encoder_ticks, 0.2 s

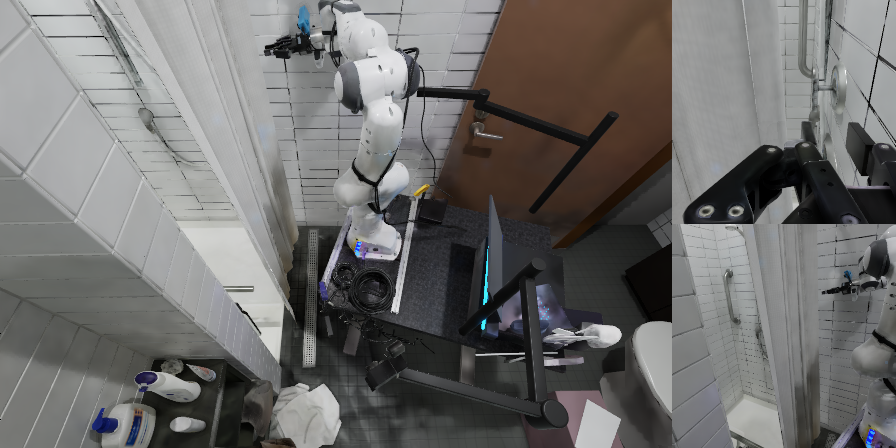R joints -52 -3 -8 -116 85 106 70, 498 -394 511, 94 30 -17, 30 -95 -3, 27. Camera -79 699 1120, 16 -55 -82, -96 -27 0
1459,2014,1958,733,3017,3254,2843,27

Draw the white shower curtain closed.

1445,1977,1943,691,2976,3209,2816,40
